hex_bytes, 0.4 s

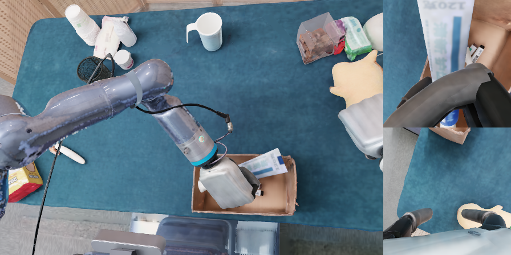R 227 621 148, 3 99 -10, -37 10 93, 44, tips -14 94 121, -31 131 144, -34 76 91, -46 75 79, -60 76 58. L -23 671 87, 9 94 33, 30 29 -91, 41, tips 3 93 119, 20 134 140, 25 79 87, 42 76 78, 55 79 64. Camera 859, -18 94 29, 98 18 0

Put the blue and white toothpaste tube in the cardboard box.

8008008008008008008878008008008008008008008008008008008008008008007928DAA367E3821838FFF800800800800800800800800800800800800800800800
